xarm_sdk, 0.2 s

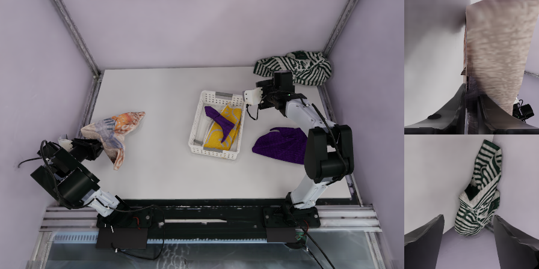R 482 -270 163, 74 19 -65, 63 16 76, 55. L 285 416 97, 87 -29 -40, 38 -13 92, 8. Camera -182 -7 953, 50 2 -87, 0 -100 -3
right.set_servo_cartesian([482.3, -270.3, 162.7, 130.4, -0.1, 104.4])
right.set_gripper_position(544)
left.set_servo_cartesian([285.0, 415.7, 96.8, 113.5, -0.1, 71.7])
left.set_gripper_position(81)

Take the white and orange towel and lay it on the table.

right.set_servo_cartesian([525.5, -287.9, 180.4, 122.5, 1.6, 100.5])
right.set_gripper_position(553)
left.set_servo_cartesian([275.5, 414.5, 64.4, 117.3, 0.5, 72.6])
left.set_gripper_position(0)
